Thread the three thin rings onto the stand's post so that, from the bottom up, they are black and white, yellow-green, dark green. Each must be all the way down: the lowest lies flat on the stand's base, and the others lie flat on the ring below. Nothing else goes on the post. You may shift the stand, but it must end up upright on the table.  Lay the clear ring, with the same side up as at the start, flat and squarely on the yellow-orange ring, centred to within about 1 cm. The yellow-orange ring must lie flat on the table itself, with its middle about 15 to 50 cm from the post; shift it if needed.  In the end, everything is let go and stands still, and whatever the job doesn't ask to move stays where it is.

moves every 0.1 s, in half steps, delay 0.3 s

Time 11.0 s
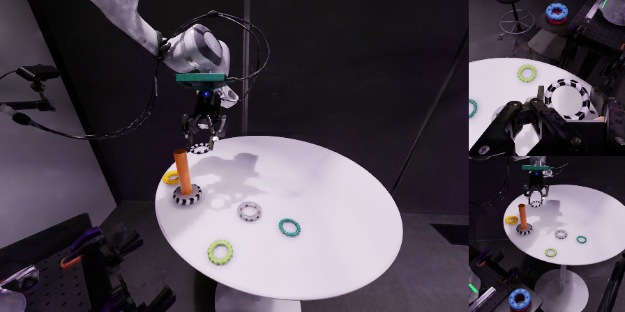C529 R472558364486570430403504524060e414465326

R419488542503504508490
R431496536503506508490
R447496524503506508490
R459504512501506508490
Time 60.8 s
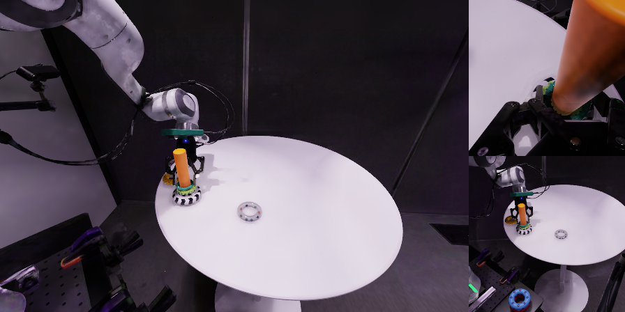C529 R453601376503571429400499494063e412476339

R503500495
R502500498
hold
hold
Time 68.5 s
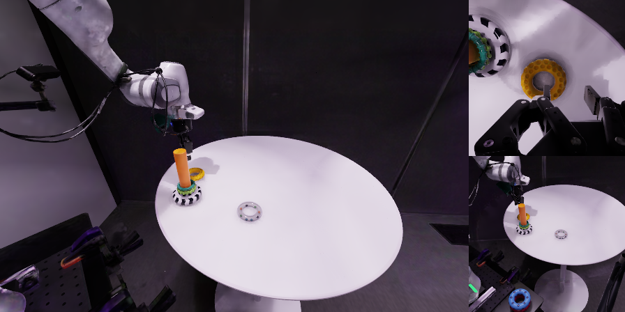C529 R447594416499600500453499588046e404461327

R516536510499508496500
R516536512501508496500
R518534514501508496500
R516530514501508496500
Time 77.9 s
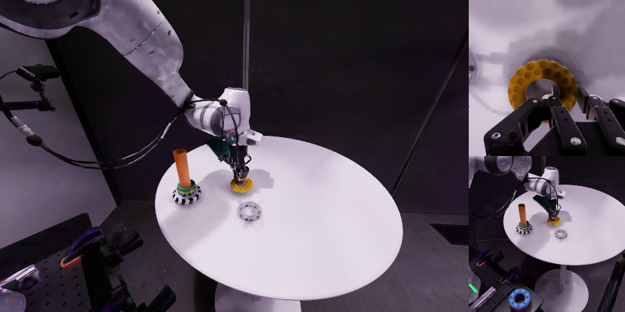C529 R500612397501600498458502591025e429480330

R501506506
R499502504
R498498502
R498496502
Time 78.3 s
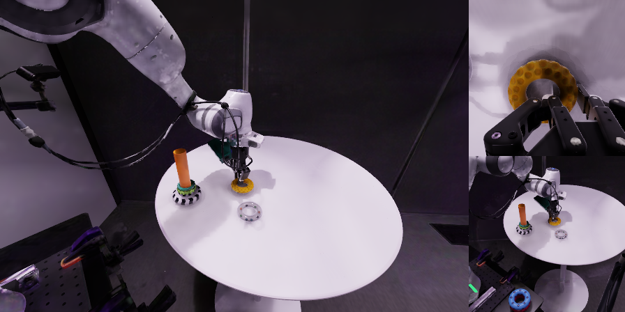C529 R501613398500600500459500591025e429481330

R498496498
R497498496
R497498496
R497498496
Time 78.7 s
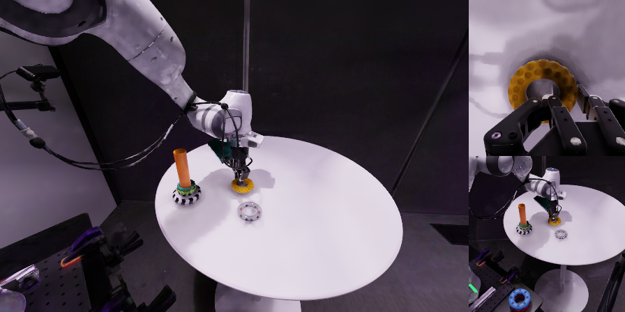C529 R501613399500600500459500591025e429482331

R497498496
R497498496
R497498496
R498498498498500500522
R498498498498500500522
R498498498498500500522
R498498498498500500514
R497482496
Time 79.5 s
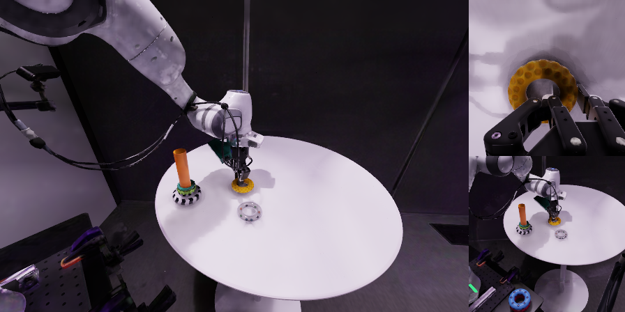C529 R502613398500600500459500591028e429482331

R497466496
R499440490
R497416482
R501408451
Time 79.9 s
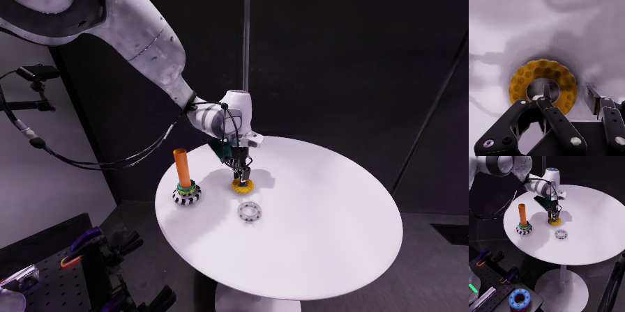C529 R502613398500600500459500591046e429481331

R501408421
R499426397
R496444387
R491460398
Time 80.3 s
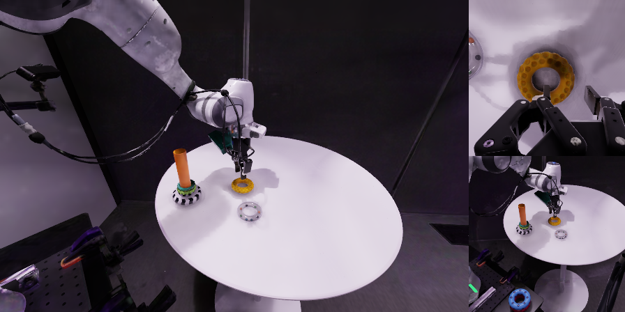C529 R503603397501600500459500591046e427477328

R492474402
R494484404
R495490414
R497500422
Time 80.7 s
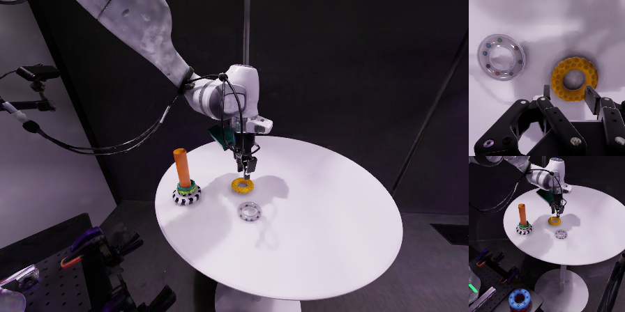C529 R505595383500600499460501592046e424468321

R497508436
R496512446
R495508464
R495512479
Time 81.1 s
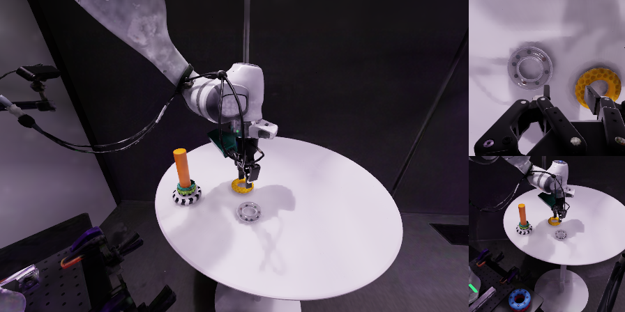C529 R506595370499600497460502591046e423464316

R495512491
R495514495
R497516496
R499520496
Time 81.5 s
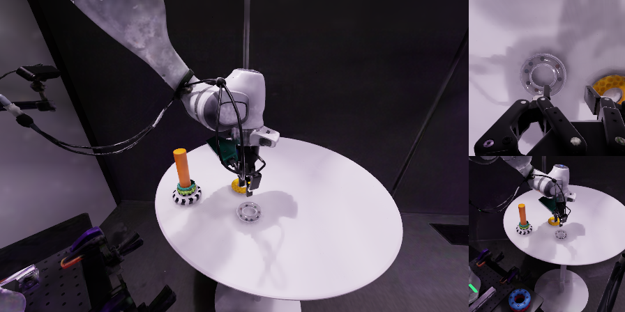C529 R506597365499600497460502591046e424464315

R502522498
R504526497
R504524499
R506520499
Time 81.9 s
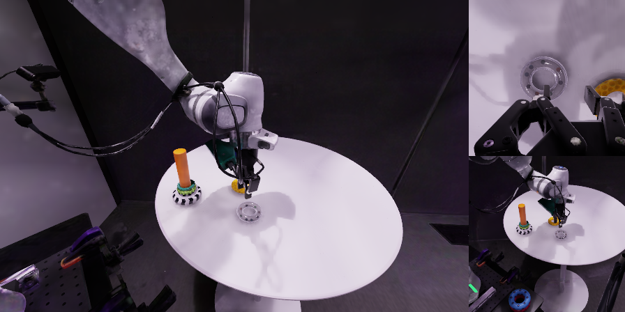C529 R505599364499600497460502591046e424464315

R506516501
R506512501
R507510503
R507510503
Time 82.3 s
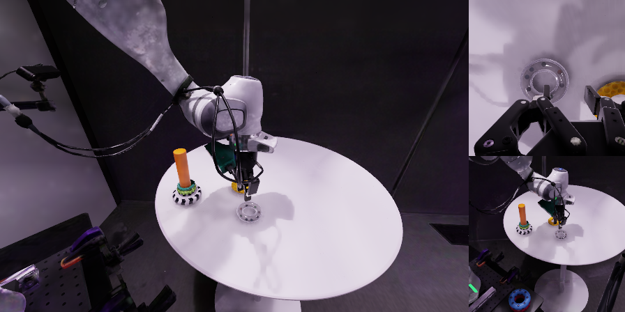C529 R505601363499600497460502591046e424464315

R504510501
R500508502
R499504504
R497500505
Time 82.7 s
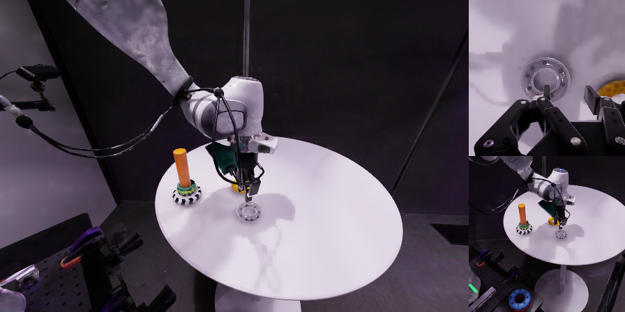C529 R506601363500600498459502591046e425465315

R499498504
hold
hold
hold
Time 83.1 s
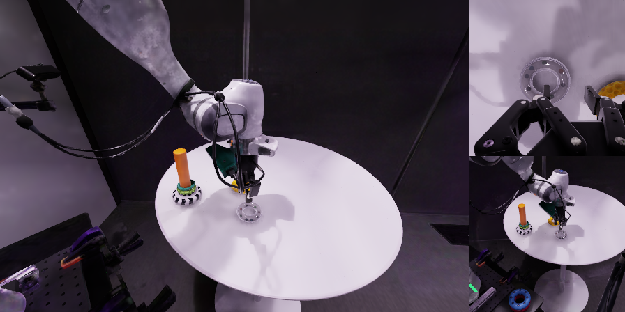C529 R506602364500600499459501591046e426465315

hold
R502516500
R502530500
R502542500
R502538500
R502536502
R504530501
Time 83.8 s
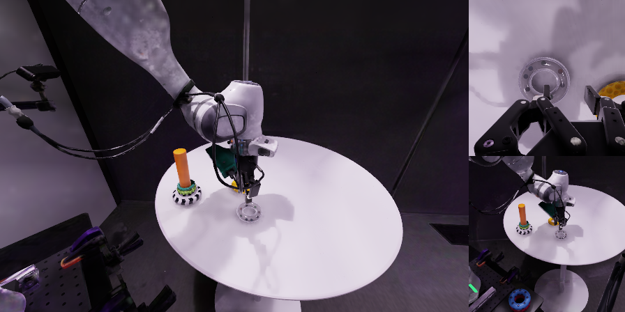C529 R505604364500600499459501591046e426466315

R505526503
R507524505
R507524505
R507524505
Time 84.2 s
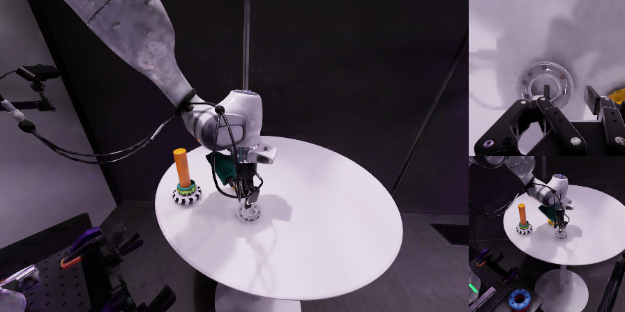C529 R505609363500600499459501591046e428468316

R509524507
R509518507
R509512507
R509508507
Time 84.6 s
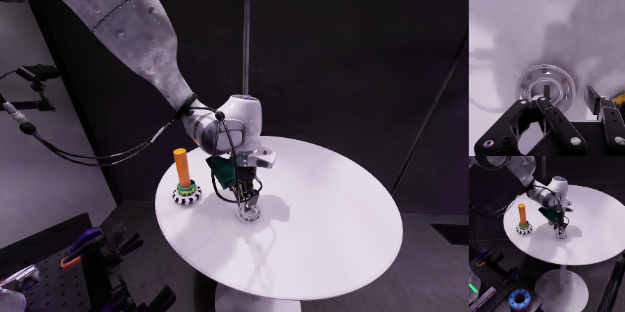C529 R505611363500600499459501591046e429469317

R509506507
R509504507
R509504507
R507506505
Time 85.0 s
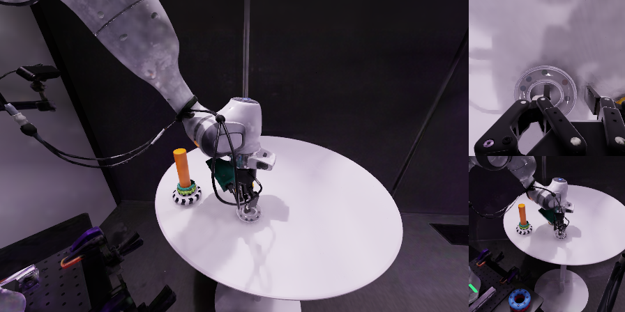C529 R505613363500600499459501591046e429470318

R505506503
R502504502
hold
hold
R498496498
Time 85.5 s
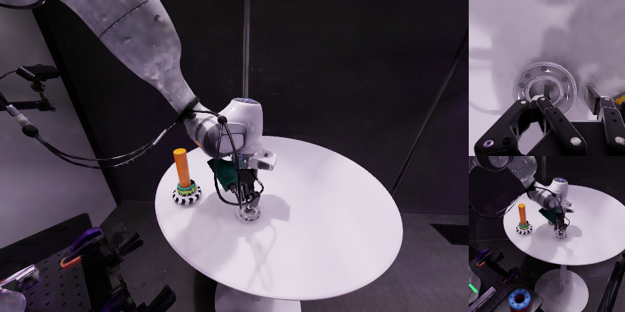C529 R506613364500600499459501591046e430471318

R496496499
R496496499
R496498499
R496498499
R496496499
R496498499
R496496499500500502460
R497496496500500502460
R498496498500500502460
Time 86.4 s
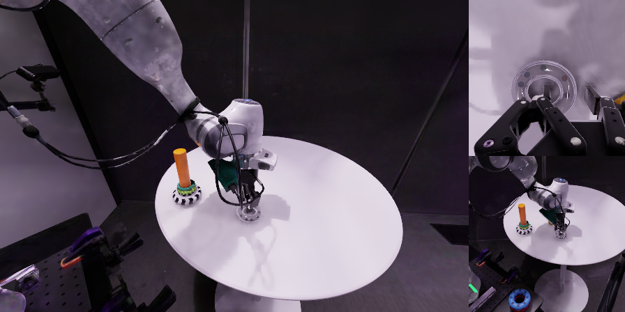C529 R506614364500600499459501591046e430471318

R500496498500500500470
R500496498500500500476
R500494498500500500476
R500478500500500500476
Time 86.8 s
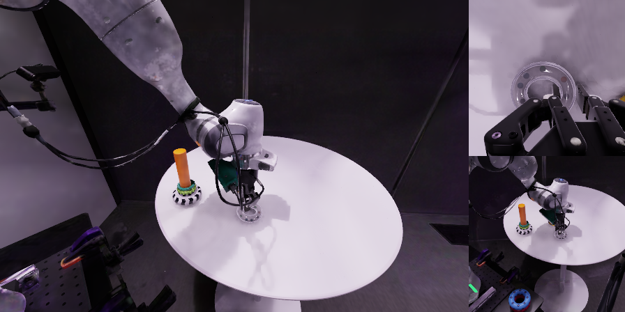C529 R506614364500600499459500591024e430471318

R498462502
R495440523
R492422544
R490428568
R486442583
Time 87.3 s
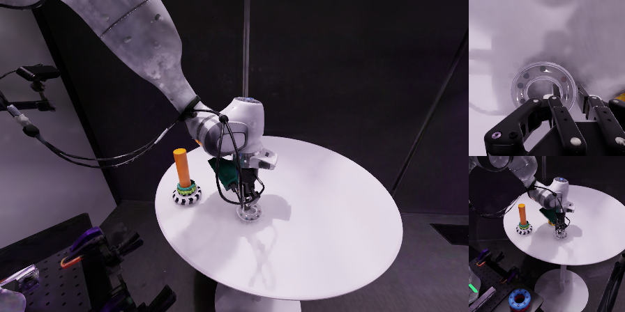C529 R506612364499600499459500591024e430471318

R485460589
R487478593
R492486594495504497490
R497496589495504497490
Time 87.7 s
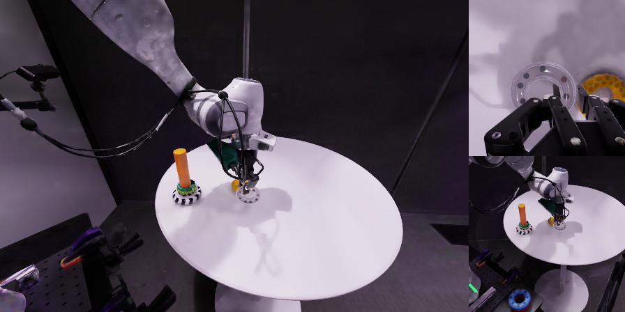C529 R505601374498600501457498590024e426468318

R504514582495504497490
R508528572495504495490
R513536559495504495490
R514534542493504495490
